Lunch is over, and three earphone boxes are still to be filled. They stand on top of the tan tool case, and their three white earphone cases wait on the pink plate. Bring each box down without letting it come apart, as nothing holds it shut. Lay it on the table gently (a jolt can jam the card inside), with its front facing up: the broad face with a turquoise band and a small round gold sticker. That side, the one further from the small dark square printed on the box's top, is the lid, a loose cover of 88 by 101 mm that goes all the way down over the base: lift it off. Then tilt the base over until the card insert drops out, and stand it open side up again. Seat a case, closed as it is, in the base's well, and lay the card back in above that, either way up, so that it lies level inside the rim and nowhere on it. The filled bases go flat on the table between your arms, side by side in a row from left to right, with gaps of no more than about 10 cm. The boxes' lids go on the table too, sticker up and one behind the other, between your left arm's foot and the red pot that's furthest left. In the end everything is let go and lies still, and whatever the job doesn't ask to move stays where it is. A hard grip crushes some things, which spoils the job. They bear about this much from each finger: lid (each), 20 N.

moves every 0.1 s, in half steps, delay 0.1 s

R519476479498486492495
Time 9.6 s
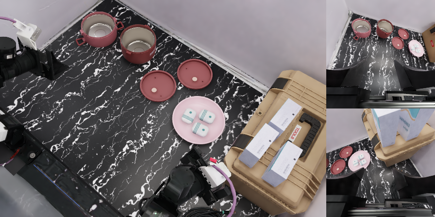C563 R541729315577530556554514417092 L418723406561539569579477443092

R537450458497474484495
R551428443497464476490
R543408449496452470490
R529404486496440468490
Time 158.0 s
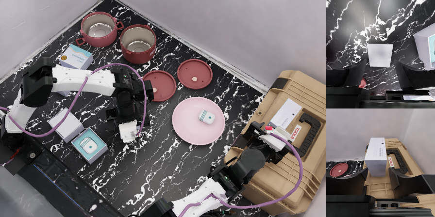C563 R587720341567502574574500433066 L474779371507594467402501481091

R507486510506500496495 L500532498
R505490510506500496495 L502524500
R505492510504500496490 L502518500
R503492510504498496490 L502514500
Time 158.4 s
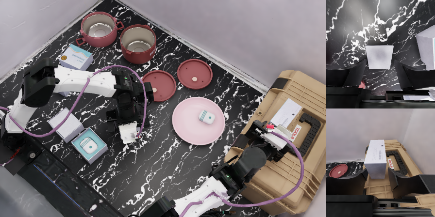C563 R587719342567501574574500433061 L474781371507594467402500481091

R502494508504498498490 L500514498
R502498506502500498490 L500514498
R500498504502500500490 L500512498
R500500502500500500490 L500508500
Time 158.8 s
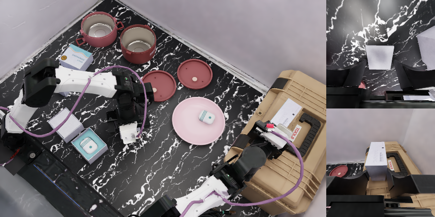C563 R588718343567499574574500433047 L474782371507594467402500481091

R502500500500500500490 L498508500
R500500500500500500495 L500508498
R500500500500500500495 L500508500
R500500498500500500495 L500508500
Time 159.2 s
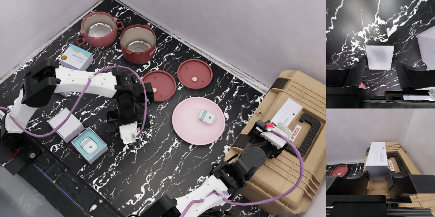C563 R588718343567499574574500433046 L474782371507594467402500481091

R500500498500500500505 L500508500
L498508500500498502495
L500508500500498502495
L500508498500498502490
L500508500500498502490
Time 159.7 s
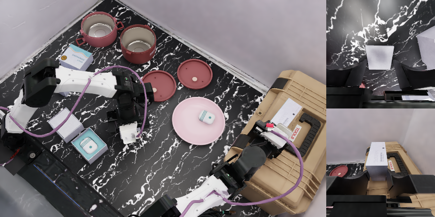C563 R588718343567499574574500433046 L474782371506594467402500481086

L500508500500498502490
L498508500500500502490
L498508500500500502490
L498508500500500502490
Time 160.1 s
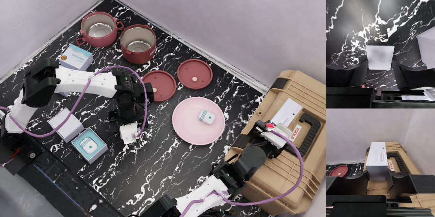C563 R588718343567499574574500433046 L474782371507594467402500480077

L498508500500500502495
L498508500500500502495
L498508500500500502495
L498508500500500502505
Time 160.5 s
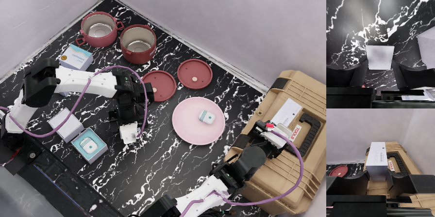C563 R588718343567499574574500433046 L474782371507594467402500480076

L498508500
L498508500
R496484498 L498508500
R494468494 L498508500
R485454485 L498508500
R476442475 L498508500
R464436466 L498490500
R459428456 L498474500
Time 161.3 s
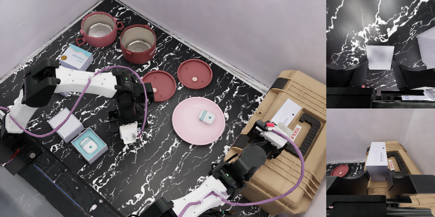C563 R586717342567501574574500433046 L474782371507594467402500480076

R442448468502496506500 L500458500
R425474481501492518500 L498442500
R418504495498488528500 L486418495500490500500
R418524503496488532500 L469402490500480500500
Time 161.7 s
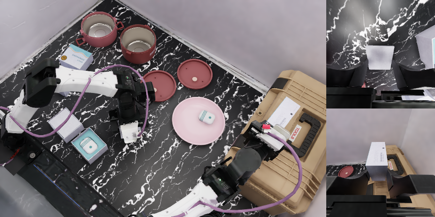C563 R579706338566499575575503434046 L474780371505594467402499480076

R422536507494488532500 L459394485500472498500
R418540507492488537500 L447390481502468496500
R410536506494486538500 L432400476502464494500
R400532506495486540500 L420432473502464498500
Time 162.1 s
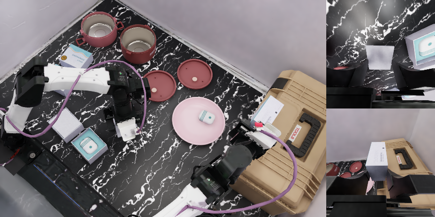C563 R568708340561508579578513438046 L470771369508594468405498469076

R396526505497486540500 L420456473502464498500
R396526505497486540500 L428468476504464494500
R398526504497486540500 L437472480505464490500
R400524504495486540500 L441472482505464488500
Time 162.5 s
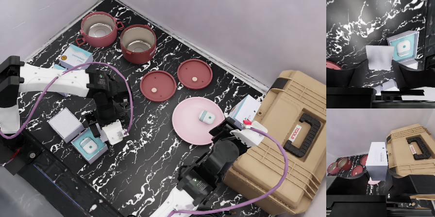C563 R553710342553519583579526444046 L455768364508595468411493455076

R400522504495486540500 L445472481505466486500
R400518502496488538500 L445474481505466486500
R400508502498488538500 L443478482505464488500
R406500502500488534500 L449480483505466488500
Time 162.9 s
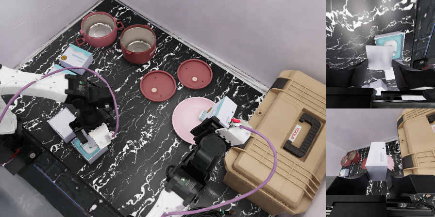C563 R539714344542530586576540449046 L443768360513595471418493443076

R418498501500490532500 L457480487505468488500
R432496500500492526500 L467480490505472488500
R454490499501496518500 L484480497505480488500
R462484498503496514500 L498480502503486488500
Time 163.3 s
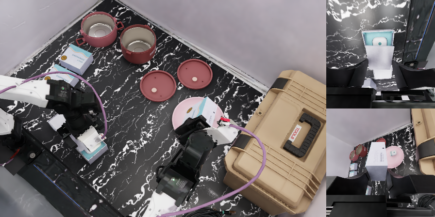C563 R527716345532537587572551452046 L434768356517595474425495434076

R466480498505496510500 L508482507503490490500
R466478498505496510500 L510482507503492490500
R468478498504496508500 L508482507503494490500
R472480498504496506500 L508482507503496490500
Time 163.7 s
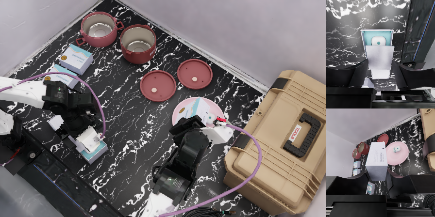C563 R522717345528539588569555453046 L433768356518595475428495431076

R474480500504496506500 L506484508503498490500
R474480500504496506500 L504488506504498494500
R474480500502496506500 L504494504
R480480497
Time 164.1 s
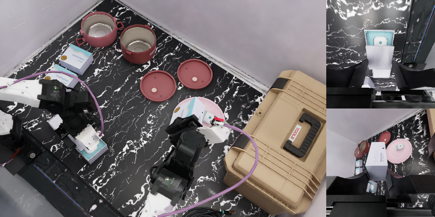C563 R519717345525540588567558454046 L434766357522595476429499430076

R486478497
R492478497
R494478496
R494478496
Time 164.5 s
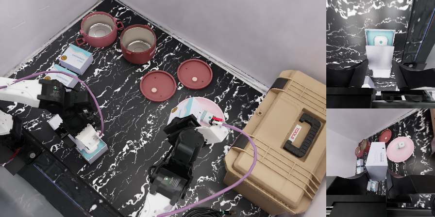C563 R518717346524541588566559454046 L434766357522595477429500430076

R494478496
R494480496
R494486496
R496494498
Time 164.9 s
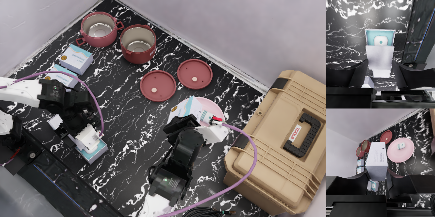C563 R517715345524540589567559455046 L434766357522595477429500430076

hold
R502504502
R502504502
R502504502
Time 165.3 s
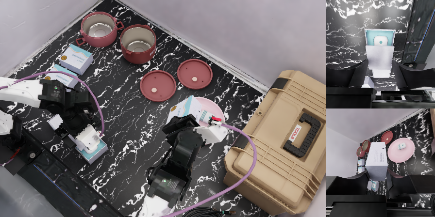C563 R517714345524539589567559456046 L434766357522595477429499430076

R502504502
R502504502
hold
R502504502
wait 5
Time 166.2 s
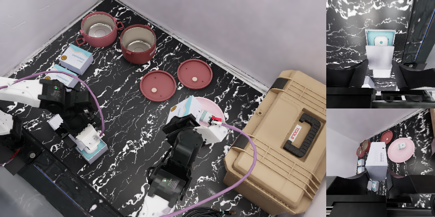C563 R517715345524540589567559455046 L434766357522595477429500430076

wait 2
L509506489
L517510481
L521512477
L523510479
L523508485
L521506487
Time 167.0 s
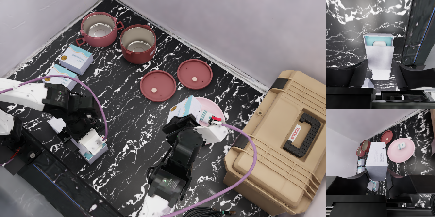C563 R517715345524540589567559455046 L436768353521595476428498430076

L519506487
L517506487
L515508491
L514512493
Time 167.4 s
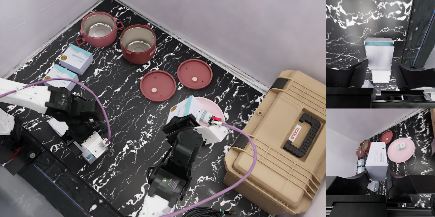C563 R517715345524540589567559455046 L438769351521595476428498430076

L510510497
L506508498
L502506498
L500506498
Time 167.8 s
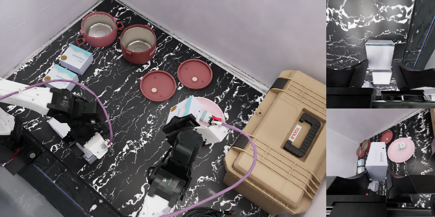C563 R517715345524540589567559455046 L440769351522595476429499430076

L498506498
L498506500
L496506500
L496506500
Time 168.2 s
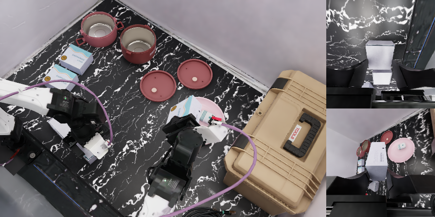C563 R517714345524539589567559456046 L441769351523595477429500430076

L494506500
L494506500
L494506500
L496504500
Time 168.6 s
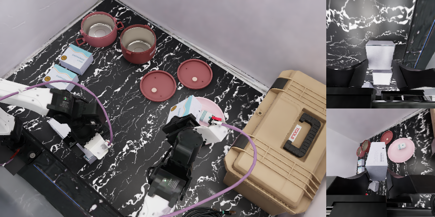C563 R517714345524539589567559456046 L440770351523595477429500430076

hold
hold
hold
L498500500500502500514
hold
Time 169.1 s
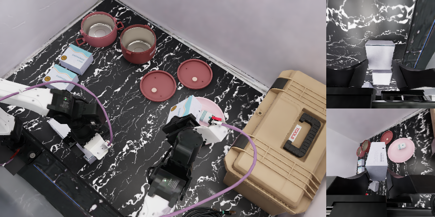C563 R517714345524539589567559456046 L440770351522595477429500430077

hold
L500498500500502500491
L500498500500502500490
L500498500500502500492
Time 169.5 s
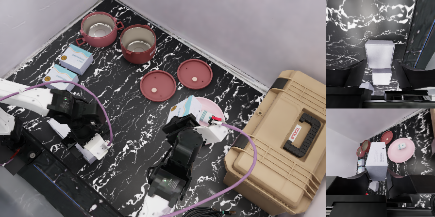C563 R517714345524539589567559456046 L440770351522595477429500430084

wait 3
L500502500
L500504500
L500504500
L500504500
L500504500500500500495
L500504500500500500495
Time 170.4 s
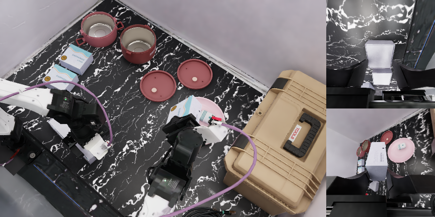C563 R517714345524539589567559456046 L440770351522595477429500430079

L500504500500500500491
L500504500500500500494
hold
hold
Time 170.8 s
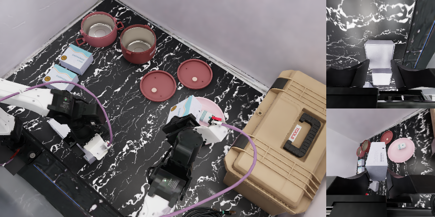C563 R517715345524539589567559456046 L440771351522595477429499430070

hold
hold
hold
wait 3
R482522501501496510500 L498482500500500500522
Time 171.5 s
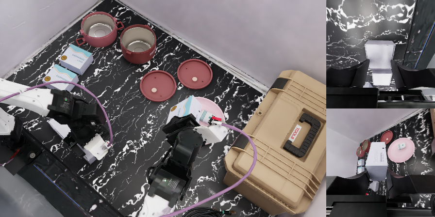C563 R517715345524540589567559455046 L440771351522595477429500430070

R466546504499492522500 L498464502500500500522
R454560505500488530500 L489442519500500500516
R448552505502486534500 L482420535
R450530509506488530500 L481412545
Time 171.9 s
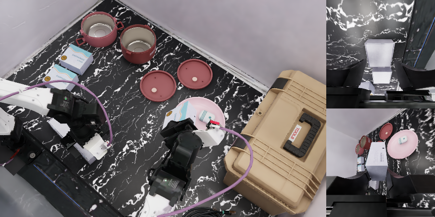C563 R514724345518545588563563455046 L439769352521595478428499430091

R453522511508488528500 L473408552
R453524511508488528500 L465412550
R454528509508488528500 L463416548
R448540509506486532500 L468438530496504502500
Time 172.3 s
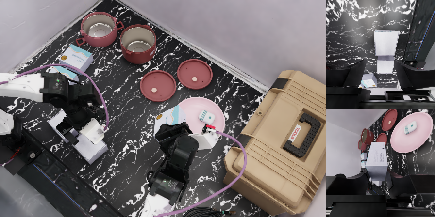C563 R508731346508546589556571458046 L438758361523595479430502429091

R443546512506484538500 L475458512496504502500
R437552512505482540500 L480474495494504502500
R435554512505482544500 L488478493494504500500
R435550514507482544500 L494476494496502496500
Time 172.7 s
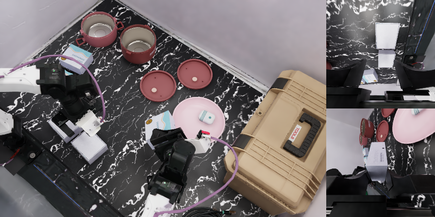C563 R501741346496547588546579460046 L435754364520596479429500430091

R435546514509482544500 L496476494496500496500
R435544514509482542500 L498478496
R435540514509482542500 L498484498
R437536516510482539500 L498492500
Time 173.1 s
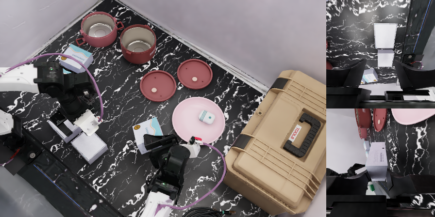C563 R492754346481546587531587461046 L435751363521595477428500431091

R441536518510482539500
R451534519512486531500
R459532521514488525500
R471522520515492515500
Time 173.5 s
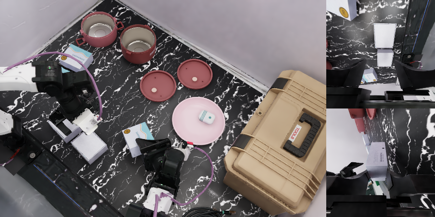C563 R484766348468543585518590461046 L434751363521595477428499430091

R481516521515494509500
R489508517514496503500
R491508511512496503500
R490510503506496504500
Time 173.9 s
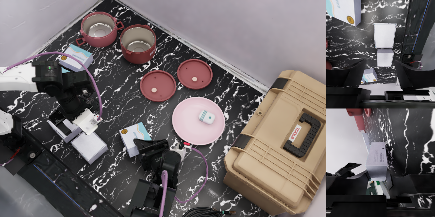C563 R483771350465538586515593465046 L434751363521595477428499430091

R492512501
R492510497
R492510497
R492510495496498502515
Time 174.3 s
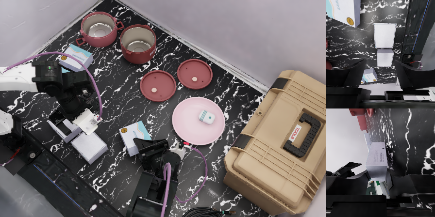C563 R482772351465534587515594469046 L434751363521595477428499430091

R492510495496498502515
R492510495494498502512
R494510494494498502500
R494510494494498502500
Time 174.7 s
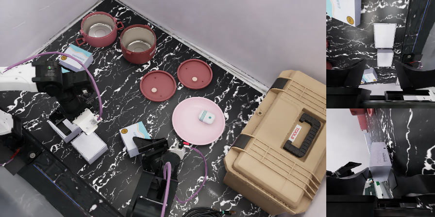C563 R482772351464534587515594470060 L434751363521595477428499430091

R496510494494500502500
R496510494494500502526
R498508494494500502526
R500506496494500502518
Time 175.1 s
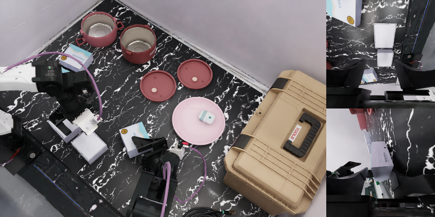C563 R481772351464534587515594469076 L434751363521595477428499430091

R502504498
hold
hold
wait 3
R505502486
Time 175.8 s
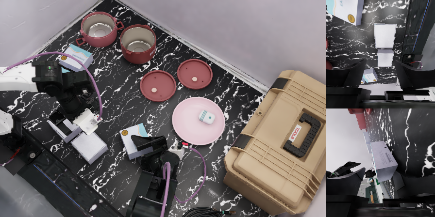C563 R481772350464535586514594468085 L434751363522595477428499430091

R512502473
R516502465
R519502459
R518502461
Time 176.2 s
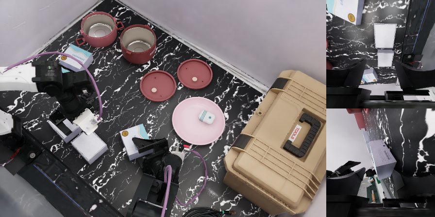C563 R482772347463536585512593466085 L434751363522595477428499430091

R514502465504500496500
R514502467504500496500
R514500469506500494500
R516494467506500494500
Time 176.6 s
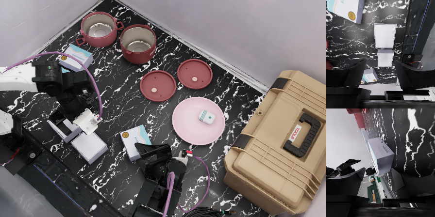C563 R484772343462536585511593466085 L434751363522595477428499430091

R516486467506500494500
R516480465506498494507
R516474467506498494507
R522458465505494480505 L528506492502508498500
